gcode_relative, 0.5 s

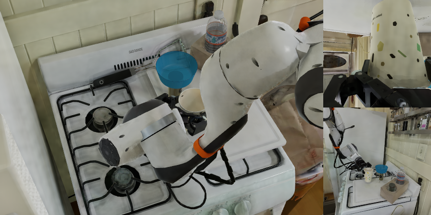R 481 75 168, 26 -87 -42, 96 28 2, 81. Camera -99 554 1116, 52 -33 -79, -54 -84 0

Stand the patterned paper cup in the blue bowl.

G91 G1 X1.3 Y0.4 Z101.3 A-0.2 B-0.1 C0.0 S81.1
